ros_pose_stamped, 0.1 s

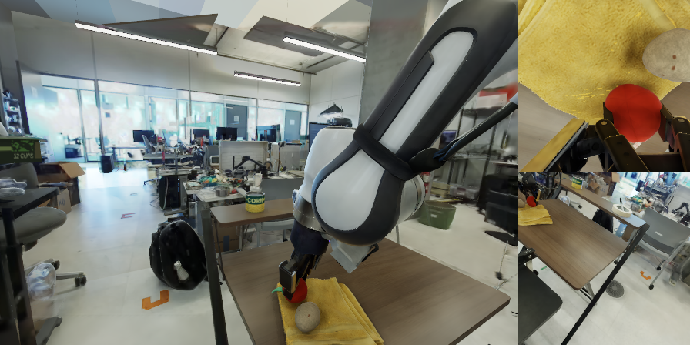R 601 274 52, 18 9 -98, -42 91 0, 42. Camera 266 513 372, 90 -39 -17, -39 -92 3
pose: {position: {x: 0.6012, y: 0.2738, z: 0.0515}, orientation: {x: -0.216, y: 0.971, z: 0.022, w: 0.099}}
gripper: {position: 0.0424}

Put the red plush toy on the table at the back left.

pose: {position: {x: 0.5984, y: 0.2720, z: 0.0690}, orientation: {x: -0.215, y: 0.971, z: 0.022, w: 0.100}}
gripper: {position: 0.0016}
